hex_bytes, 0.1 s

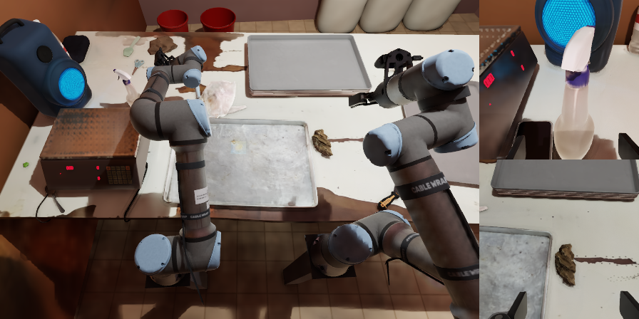R 391 595 540, -2 86 50, 100 -1 6, 88. L -445 873 918, -88 46 -10, -11 1 99, 88. Camera 1024, 0 87 50, 100 0 0

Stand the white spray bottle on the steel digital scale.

8008008008008008000007F6812813809809801000
